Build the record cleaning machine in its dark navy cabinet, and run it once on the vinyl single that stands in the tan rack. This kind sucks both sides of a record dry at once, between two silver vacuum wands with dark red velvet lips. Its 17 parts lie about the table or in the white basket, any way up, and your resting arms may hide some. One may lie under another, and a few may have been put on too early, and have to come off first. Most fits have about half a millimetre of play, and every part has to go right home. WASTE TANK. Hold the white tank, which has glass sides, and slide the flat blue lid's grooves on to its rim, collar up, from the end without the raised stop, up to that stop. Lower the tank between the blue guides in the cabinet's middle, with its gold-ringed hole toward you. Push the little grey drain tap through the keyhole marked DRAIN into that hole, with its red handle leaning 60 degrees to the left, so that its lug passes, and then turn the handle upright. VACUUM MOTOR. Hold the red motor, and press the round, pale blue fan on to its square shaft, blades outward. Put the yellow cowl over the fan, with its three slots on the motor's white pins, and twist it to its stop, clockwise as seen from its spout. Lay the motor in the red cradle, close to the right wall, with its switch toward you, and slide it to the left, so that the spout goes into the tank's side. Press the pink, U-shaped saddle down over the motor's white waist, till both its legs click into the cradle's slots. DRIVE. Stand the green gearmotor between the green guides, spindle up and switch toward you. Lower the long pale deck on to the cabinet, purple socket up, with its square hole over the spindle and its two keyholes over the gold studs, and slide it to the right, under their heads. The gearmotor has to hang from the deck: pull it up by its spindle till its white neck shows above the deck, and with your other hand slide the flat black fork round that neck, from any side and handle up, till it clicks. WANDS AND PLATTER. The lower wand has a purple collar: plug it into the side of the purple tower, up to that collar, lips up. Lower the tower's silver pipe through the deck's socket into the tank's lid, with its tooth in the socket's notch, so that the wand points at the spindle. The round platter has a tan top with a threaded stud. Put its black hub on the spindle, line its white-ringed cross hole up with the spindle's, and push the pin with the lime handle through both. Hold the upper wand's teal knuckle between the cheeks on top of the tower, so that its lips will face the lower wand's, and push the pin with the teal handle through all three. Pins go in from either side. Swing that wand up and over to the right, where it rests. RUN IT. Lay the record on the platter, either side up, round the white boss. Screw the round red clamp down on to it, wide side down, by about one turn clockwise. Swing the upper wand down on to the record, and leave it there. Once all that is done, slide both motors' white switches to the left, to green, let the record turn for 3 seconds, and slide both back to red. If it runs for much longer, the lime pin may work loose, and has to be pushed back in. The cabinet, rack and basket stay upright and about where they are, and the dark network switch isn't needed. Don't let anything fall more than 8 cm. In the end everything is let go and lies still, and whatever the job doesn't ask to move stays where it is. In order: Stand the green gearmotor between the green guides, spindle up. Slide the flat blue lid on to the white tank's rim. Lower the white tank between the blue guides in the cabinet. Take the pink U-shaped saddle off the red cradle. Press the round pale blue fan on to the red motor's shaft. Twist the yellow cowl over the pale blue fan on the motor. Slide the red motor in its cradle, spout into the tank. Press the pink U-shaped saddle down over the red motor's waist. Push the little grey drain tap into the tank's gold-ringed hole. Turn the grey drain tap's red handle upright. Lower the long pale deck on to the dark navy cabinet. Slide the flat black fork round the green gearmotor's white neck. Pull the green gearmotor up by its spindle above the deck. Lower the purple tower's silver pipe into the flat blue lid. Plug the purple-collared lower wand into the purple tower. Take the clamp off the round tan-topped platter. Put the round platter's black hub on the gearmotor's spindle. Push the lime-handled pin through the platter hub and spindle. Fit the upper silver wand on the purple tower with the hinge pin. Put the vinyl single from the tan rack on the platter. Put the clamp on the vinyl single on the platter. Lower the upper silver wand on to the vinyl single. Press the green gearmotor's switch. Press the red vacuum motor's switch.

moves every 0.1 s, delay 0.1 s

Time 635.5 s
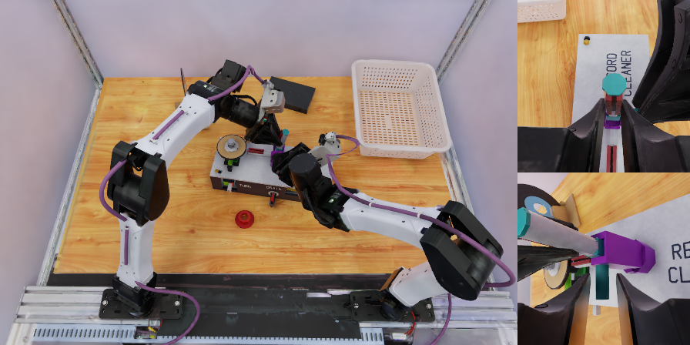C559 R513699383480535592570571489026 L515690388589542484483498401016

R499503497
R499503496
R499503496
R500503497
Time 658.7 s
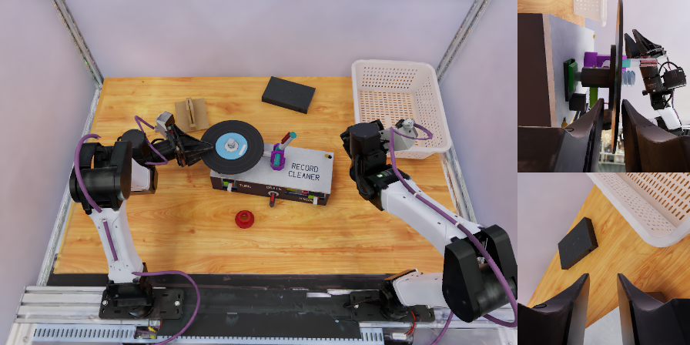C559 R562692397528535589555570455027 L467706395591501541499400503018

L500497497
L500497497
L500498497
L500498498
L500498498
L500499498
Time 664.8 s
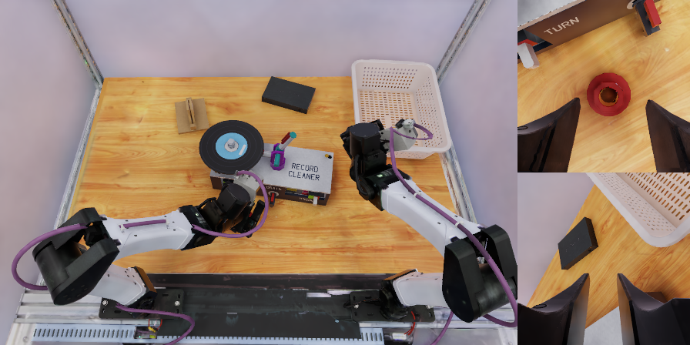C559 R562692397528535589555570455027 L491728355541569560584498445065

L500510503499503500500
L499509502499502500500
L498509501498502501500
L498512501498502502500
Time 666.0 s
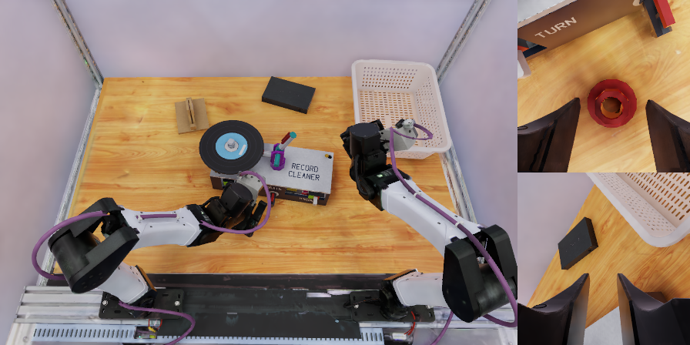C559 R562692397528535589555570455027 L491733357540571558583499444065

hold
hold
hold
L499501499500500500460
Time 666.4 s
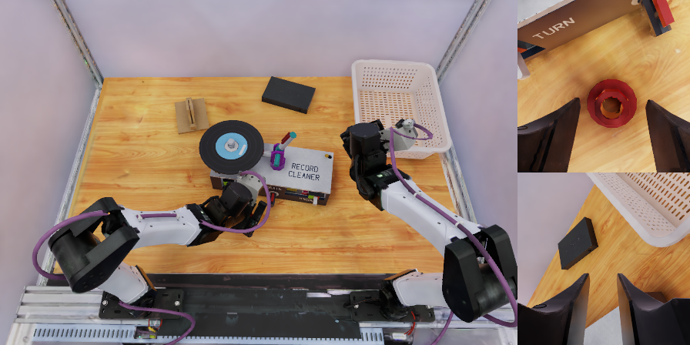C559 R562692397528535589555570455027 L491734357540571558582499443065

L499501500500499500460
L499501499500499500460
L498501499499499500468
L498501499499499500468
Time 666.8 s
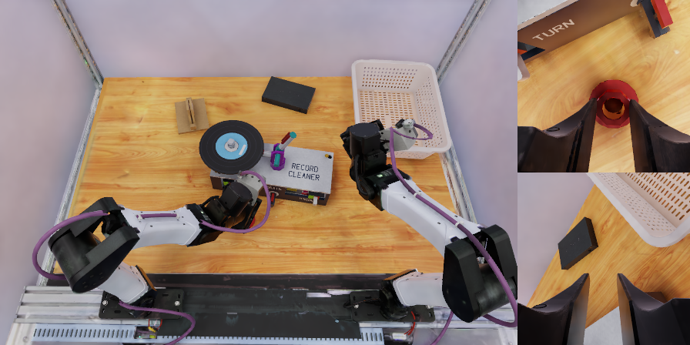C559 R562692397528535589555570455027 L491733357541571558582499443032

L498501499499499500468
L498501499
L498501499
L498501499
L498501499
L499501499
L499501499
L499501498
L499501498
L499501499
L499501499
L499501498
L499501499
L499501498
L499501498
L499501498
L499501499
L499501499
L499501498
L499501499
L499501499
hold
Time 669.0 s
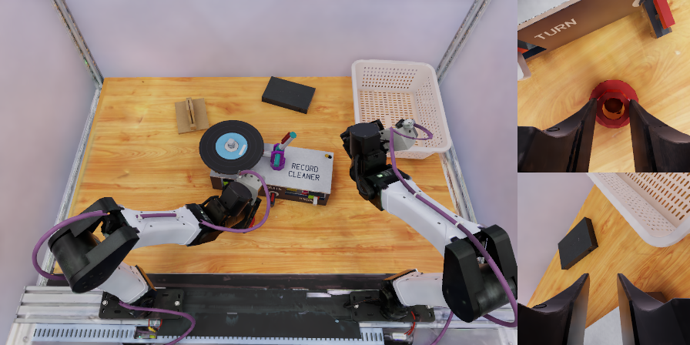C559 R562692397528535589555570455027 L491733357540571558583498444032

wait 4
L496499497499501502490
L492496495498500504490
L490485495497499505490
L491473498497497504490
L496459505498495502490
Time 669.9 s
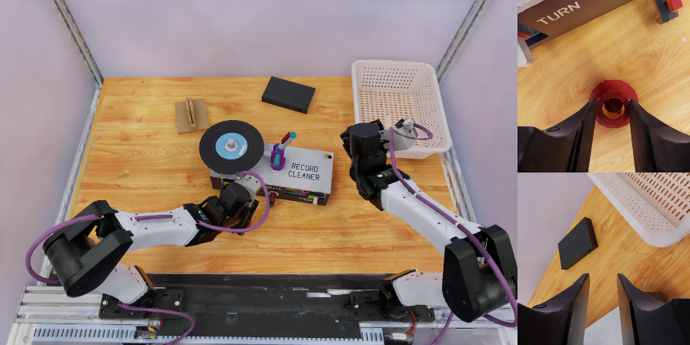C559 R562692397528535589555570455027 L488733355537575555583500444032

L501447513500492499490
L503441517501490498490
L500442518501488499490
L498443517501487500490
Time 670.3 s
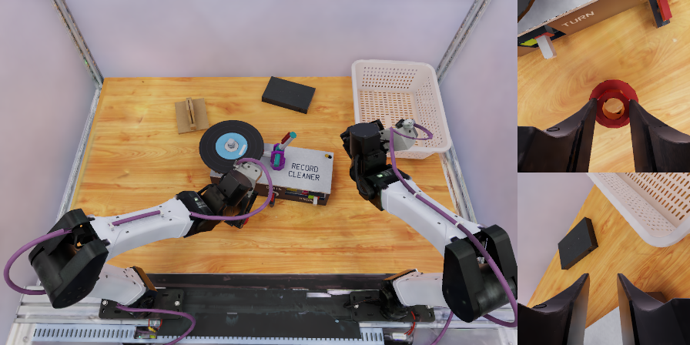C559 R562692397528535589555570455027 L488721355534577554585499448032

L496443517501487500490
L495442517501486501490
L494442517500486501490
L493441517500485501490
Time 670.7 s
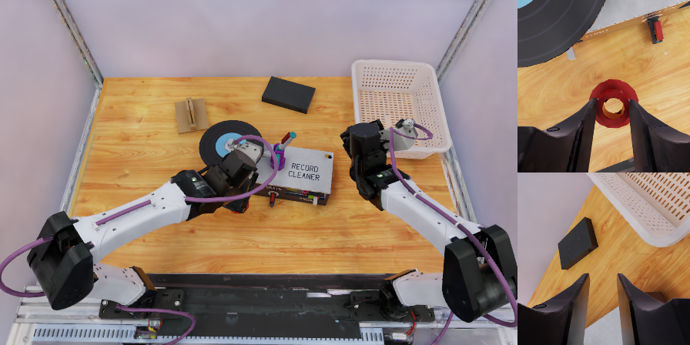C559 R562692397528535589555570455027 L488705359528578555590499456032

L491443517499483502490
L487447524500475503490
L484449531501467503490
L479461545503454503490
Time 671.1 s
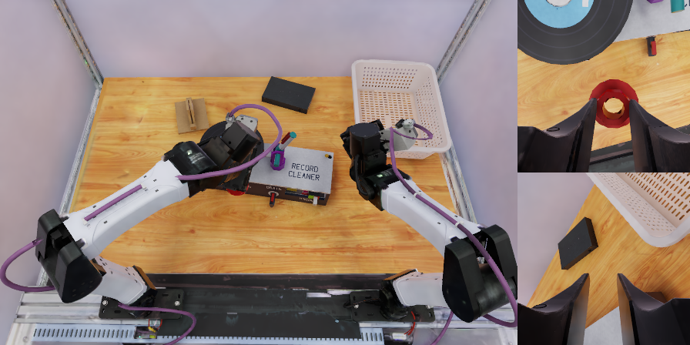C559 R562692397528535589555570455027 L487688363520579558596498471032

L475473555505444504490
L474488562507439504490
L474497564509438505490
L477505558511447505490
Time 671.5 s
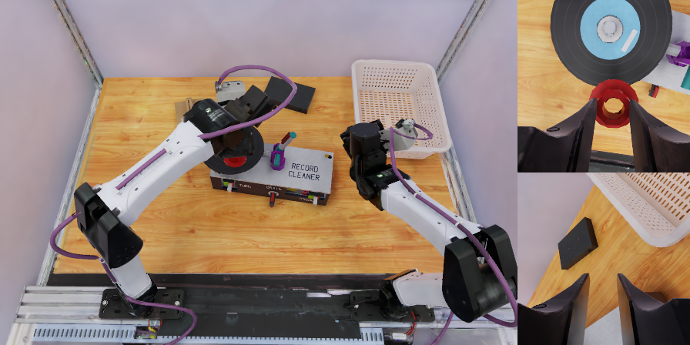C559 R562692397528535589555570455027 L484681379489579560598500518032

L480508552512455505490
L484506536511470505490
L489501525510482504490
L492495515508490503490
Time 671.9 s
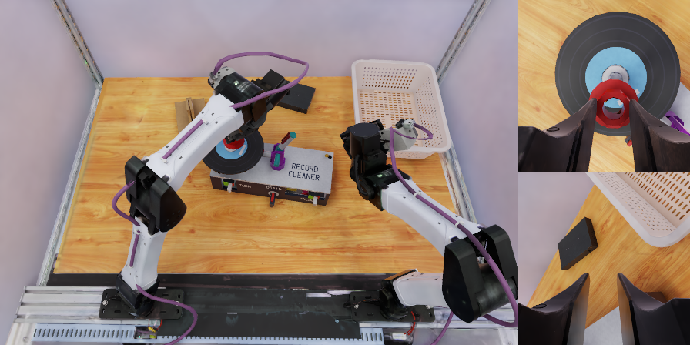C559 R562692397528535589555570455027 L481687393463576554584502554032

L494490512508495502490
L497491513508496501490
L498495514508497501490
L498502514507498501490
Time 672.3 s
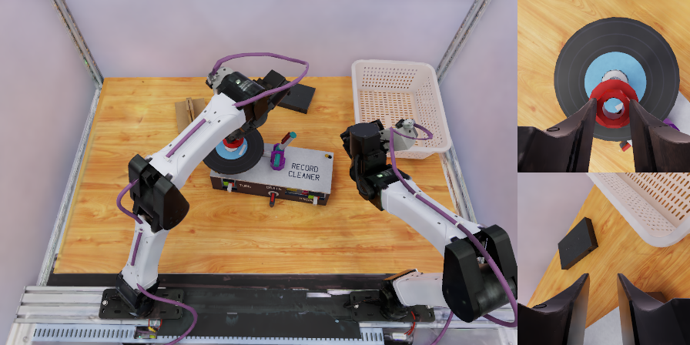C559 R562692397528535589555570455027 L481686393461575553582501558032

L497509514507498502490
L496512511506498503490
L495506510507498502490
L495494511508498501490
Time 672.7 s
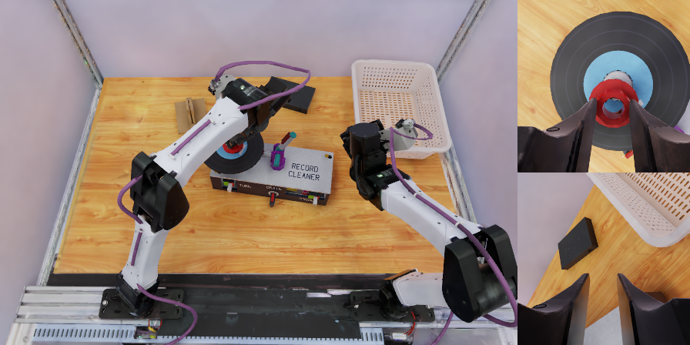C559 R562692397528535589555570455027 L480693393459575552581504558032

L496494509507498500490
L496493509506498501490
L496494509506498501490
L496494509506498501490
